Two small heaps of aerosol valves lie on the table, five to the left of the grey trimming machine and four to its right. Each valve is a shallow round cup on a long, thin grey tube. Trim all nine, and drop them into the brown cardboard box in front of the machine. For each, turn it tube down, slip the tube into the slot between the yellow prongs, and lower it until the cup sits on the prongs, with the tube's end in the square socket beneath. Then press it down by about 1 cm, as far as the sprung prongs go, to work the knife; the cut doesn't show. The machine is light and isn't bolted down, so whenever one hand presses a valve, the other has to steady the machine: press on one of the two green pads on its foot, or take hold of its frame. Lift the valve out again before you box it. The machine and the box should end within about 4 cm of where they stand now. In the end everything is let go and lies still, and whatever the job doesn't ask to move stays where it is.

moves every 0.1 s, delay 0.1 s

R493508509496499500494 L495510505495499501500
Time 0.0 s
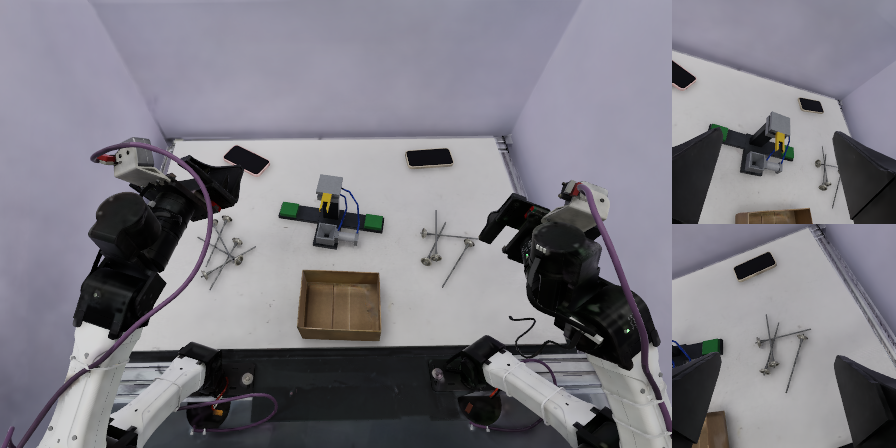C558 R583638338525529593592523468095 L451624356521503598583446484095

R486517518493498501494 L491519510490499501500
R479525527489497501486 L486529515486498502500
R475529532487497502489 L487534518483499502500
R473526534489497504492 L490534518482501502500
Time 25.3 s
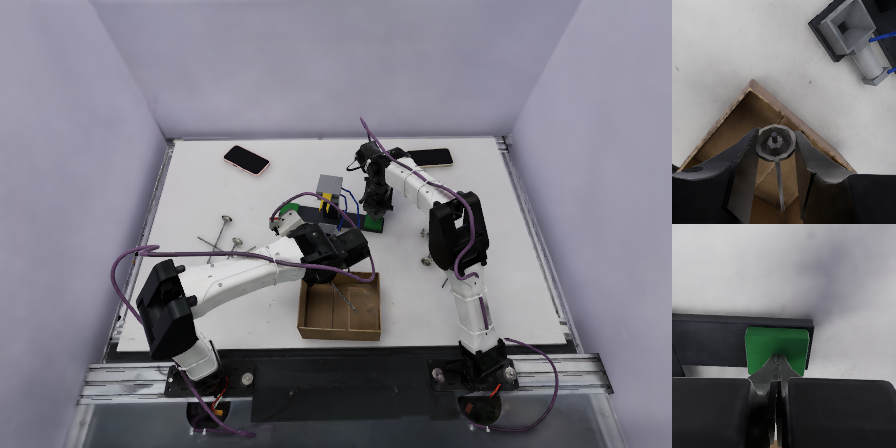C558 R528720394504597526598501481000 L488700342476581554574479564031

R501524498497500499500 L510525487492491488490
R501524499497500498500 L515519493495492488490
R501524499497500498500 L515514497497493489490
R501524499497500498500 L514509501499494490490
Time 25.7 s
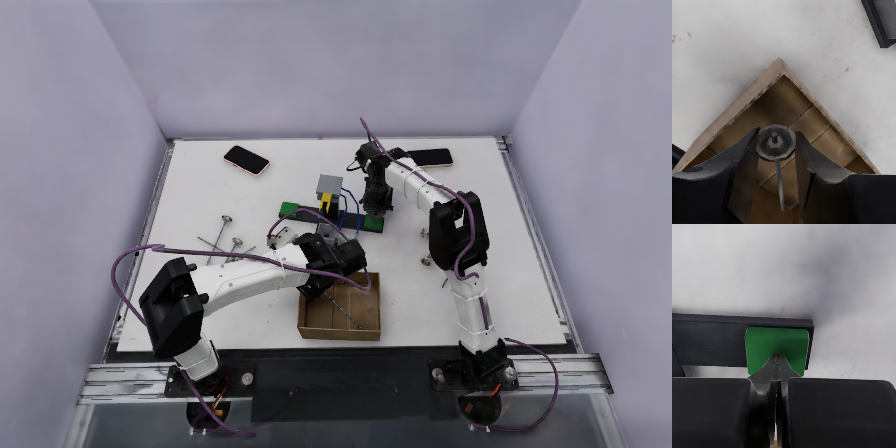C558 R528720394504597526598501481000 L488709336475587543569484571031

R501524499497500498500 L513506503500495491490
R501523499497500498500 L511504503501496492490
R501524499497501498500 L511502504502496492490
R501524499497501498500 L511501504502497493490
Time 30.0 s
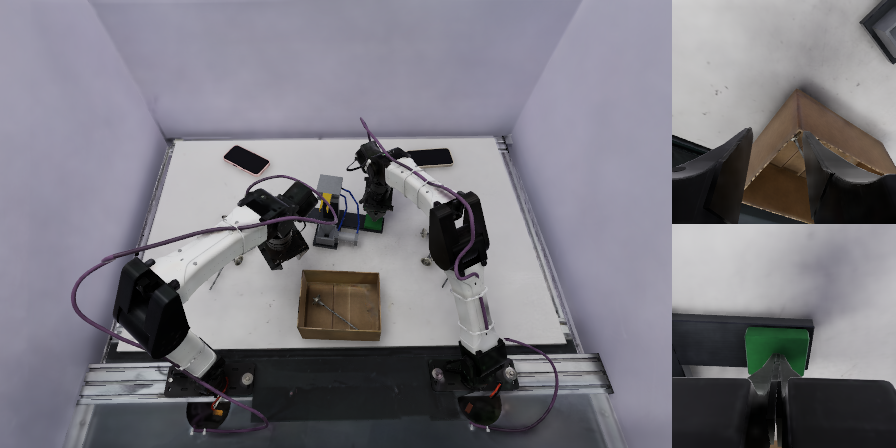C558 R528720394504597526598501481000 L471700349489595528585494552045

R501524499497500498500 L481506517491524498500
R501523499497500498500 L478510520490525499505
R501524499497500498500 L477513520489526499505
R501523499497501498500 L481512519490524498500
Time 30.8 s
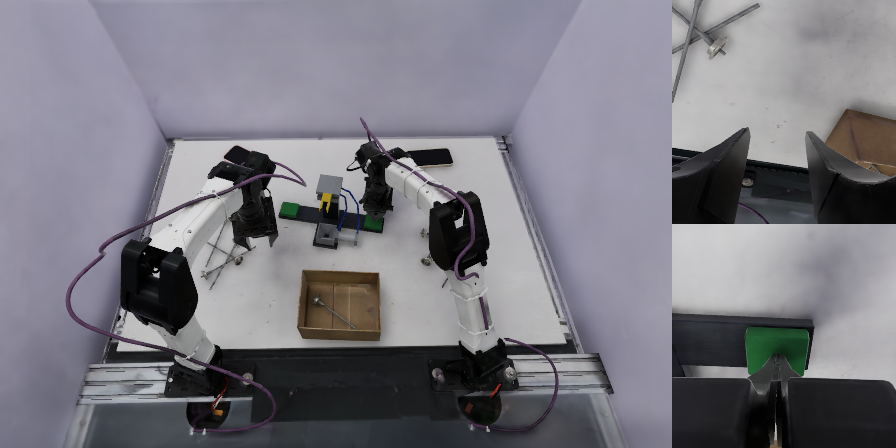C558 R528720394504597526598501481000 L452702361495599515598502520049

R501524499497500498500 L476518522490525497500
R501523499497500498500 L480516520491523496500
R501524499497500498500 L477520520491523497500
R501524499497500498500 L479521517491522496500
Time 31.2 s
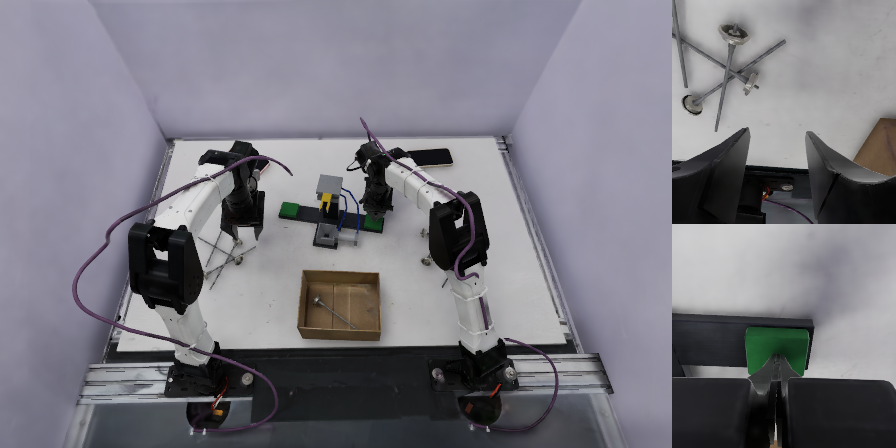C558 R528720394504597526598501481000 L443705368496600509600503503049

R501523499497500498500 L481520517491522496500
R501524499497500498500 L487517512493517496500
R501524499497501498500 L491518509494515496500
R501524499497501498500 L495517505494513496500
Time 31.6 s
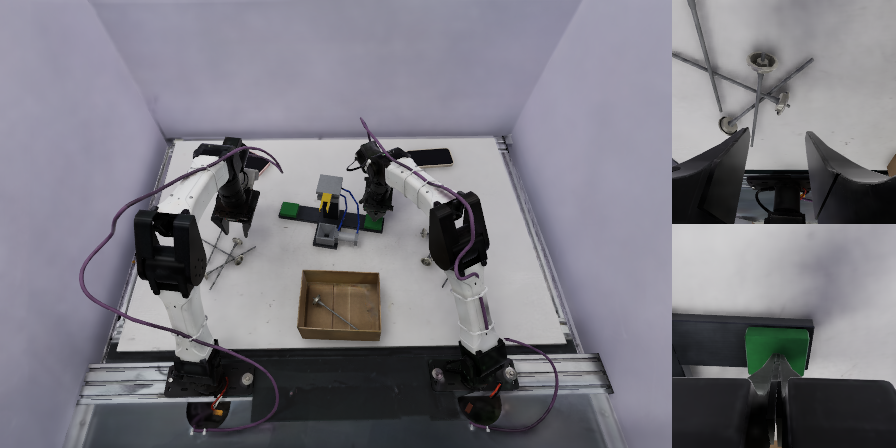C558 R528720394504597526598501481000 L435709373496600503599504487049

R501524499497500498500 L495518507495512495500
R501523499497500498500 L496519507495510495500
R501524499497500498500 L496518506495508495500
R501524499497500498500 L498516507496508495500
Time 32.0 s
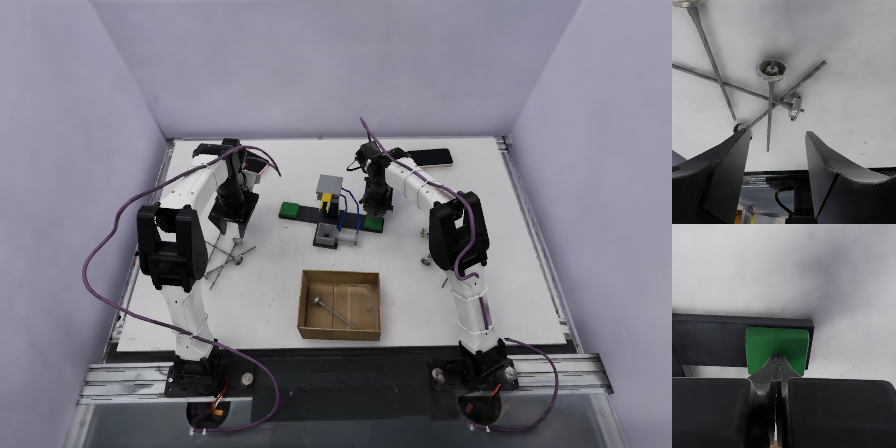C558 R528720394504597526598501481000 L432711374496600499597504478049

R501524499497500498500 L499515507497507495500
R501524499497500498500 L499515505496507495500
R501524499497500498500 L499515504496506495500
R501524499497500498500 L501514504497505495500
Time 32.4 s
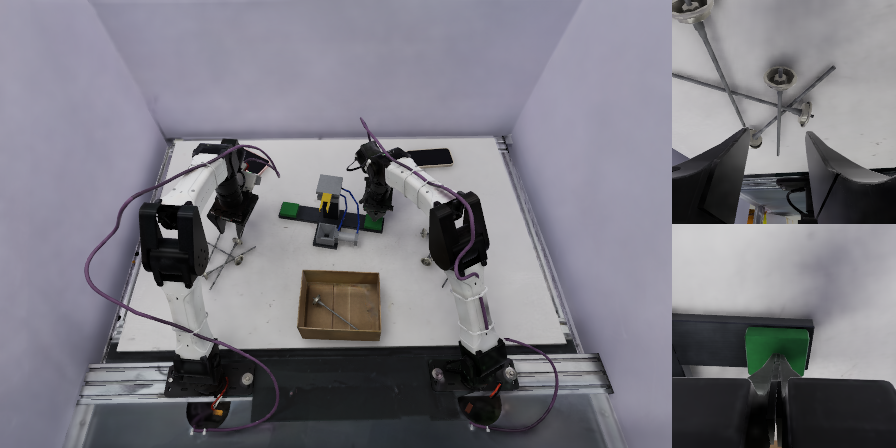C558 R528720394504597526598501481000 L430713376496600498596503472049

R501524499497500498500 L502512502497503495500
R501524499497501498500 L503510501498502495500
R501523499497500498500 L504510501498502495500
R501524499497500498500 L504510501498502495500
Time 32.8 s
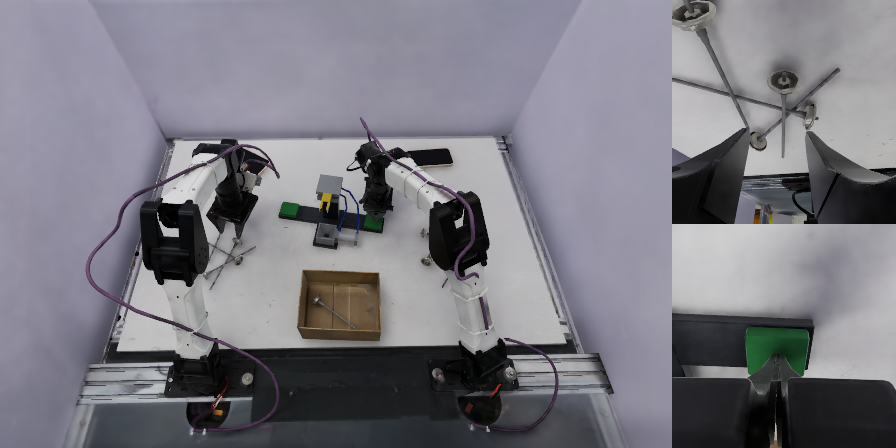C558 R528720394504597526598501481000 L430714376496600497595503470049

R501524499497500498500 L504510501498502495500
R501524499497500498500 L504509502498501496500
R501524499497500498500 L503508502499501497500
R501523499497500498500 L503504502
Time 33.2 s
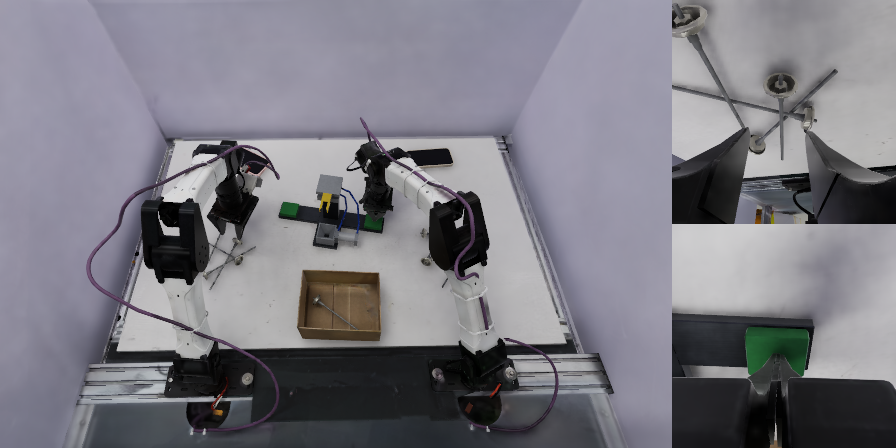C558 R528720394504597526598501481000 L430716376499600494595499469049

R501524499497500498500 L502500503
R501524499497501498500 L501499503
R501524499497501498500 L500499502
R501524499497500498500
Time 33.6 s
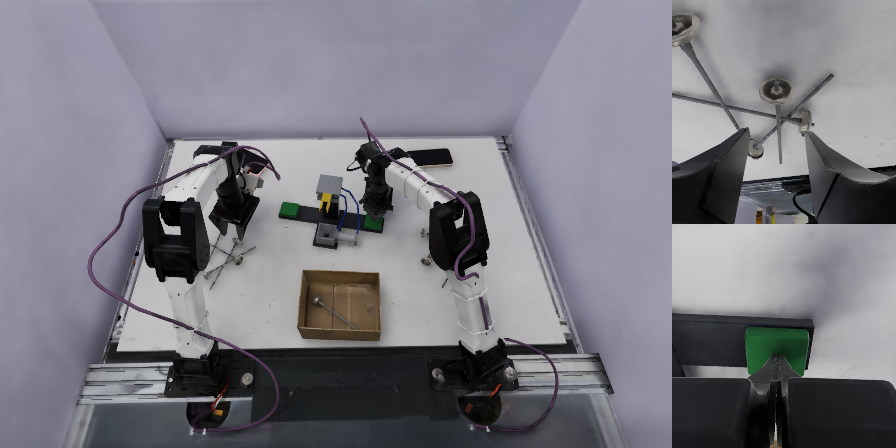C558 R528720394504597526598501481000 L431717377500600494595498469049

R501524499497500498500
R501524499497500498500
R501523499497500498500
R501524499497500498500
R501524499497500498500 L499508499
R501524499497500498500 L499517499499499501500
R501524499497500498500 L499518498
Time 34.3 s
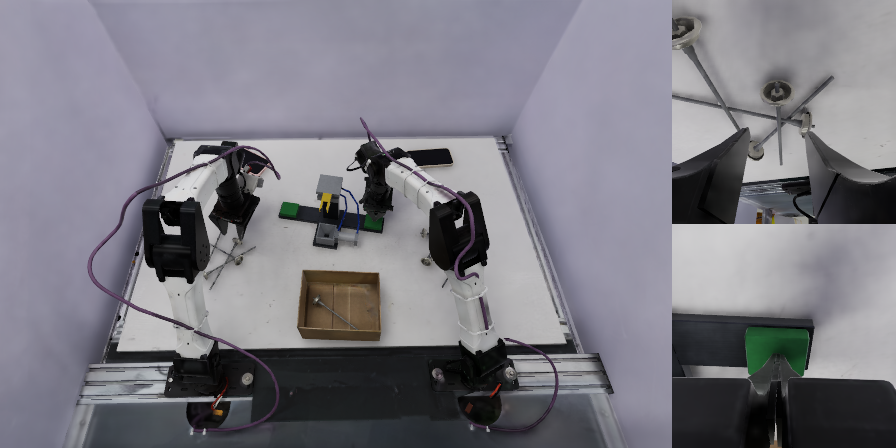C558 R528720394504597526598501481000 L431717377500600495595498469049

R501524499497500498500 L499521498
R501524499497500498500 L499522498
R501524499497501498500 L499524497497499501500
R501524499497501498500 L499524495496499501500
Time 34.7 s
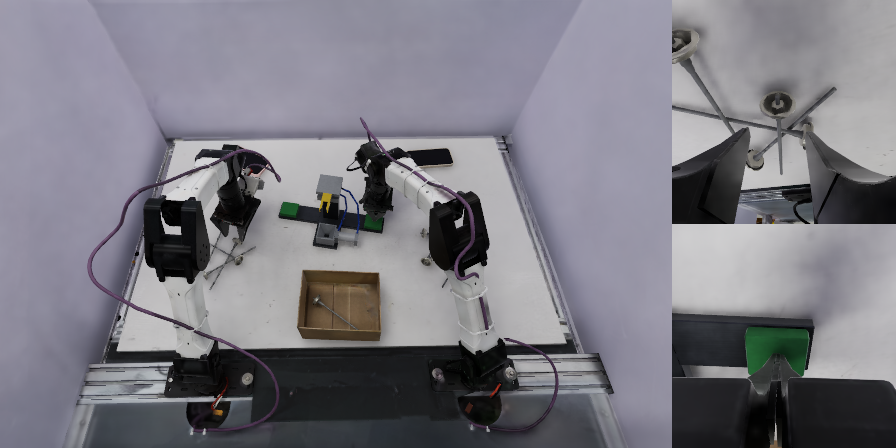C558 R528720394504597526598501481000 L431721377500600496595498468049

R501524499497500498500 L499522495497500501500
R501523499497500498500 L499520495497500501500
R501524499497500498500 L499519496
R501524499497500498500 L499519496
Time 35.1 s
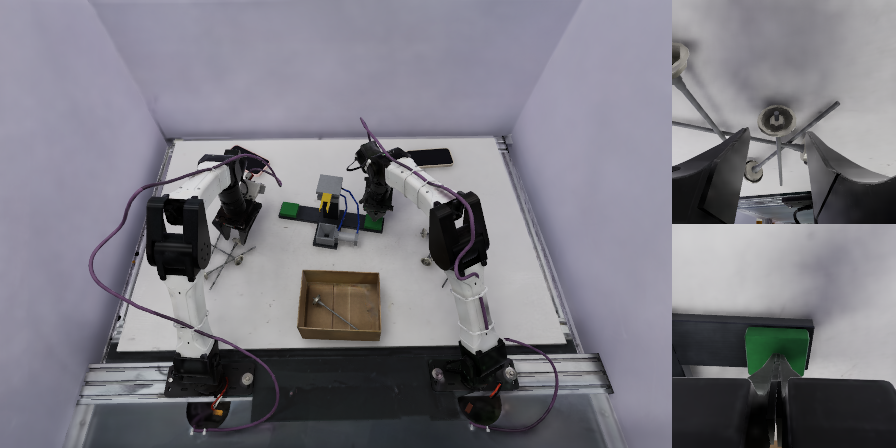C558 R528720394504597526598501481000 L431725377500600495595498468049

R501523499497500498500 L499518495497499501500
R501524499497500498500 L499515494497499501500
R501524499497500498500 L499512494497499501500
R501523499497500498500 L499510494497499501500
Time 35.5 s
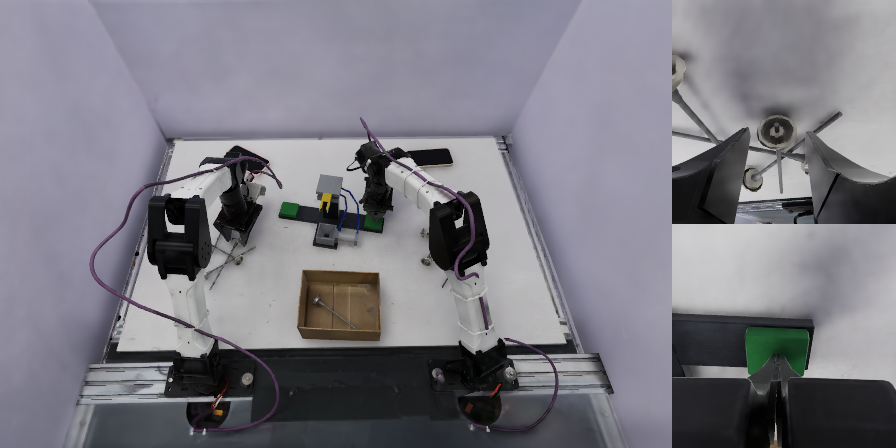C558 R528720394504597526598501481000 L431727378500600496595498468049

R501524499497500498500 L499509494496499501500
R501524499497501498500 L499509493496499501500
R501523499497501498500 L499508494496500501500
R501524499497500498500 L499506495
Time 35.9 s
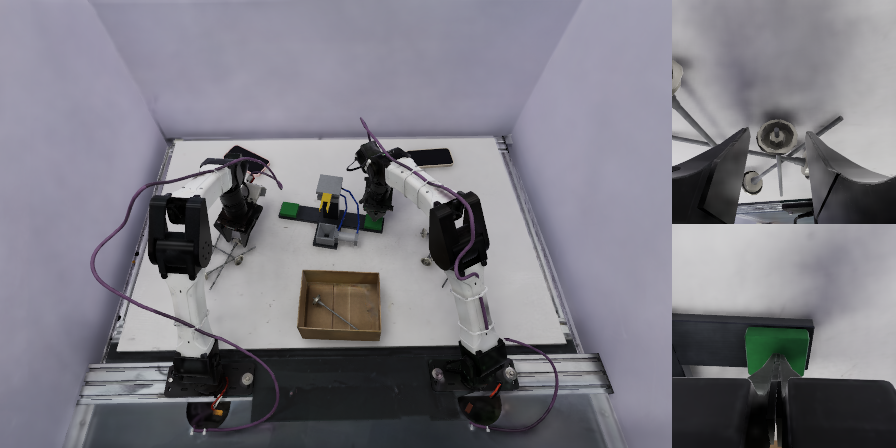C558 R528720394504597526598501481000 L431729377500600494595498468049

R501524499497500498500 L499502498
R501524499497500498500
R501524499497500498500
R501524499497500498500
R501523499497500498500 L500499500500500500460
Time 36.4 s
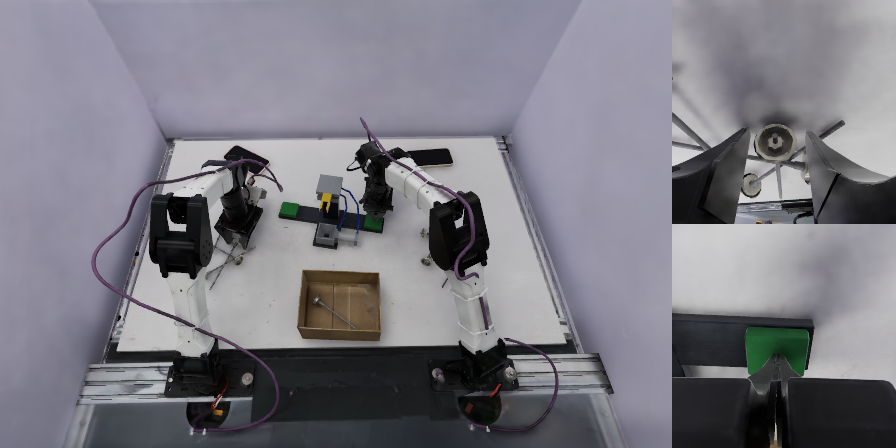C558 R528720394504597526598501481000 L431730377500600493595498468049

R501524499497500498500 L500499500500500500460
R501524499497500498500 L500499500500500500462
R501524499497500498500 L500499500500500500470
R501523499497501498500 L500499500500500500470
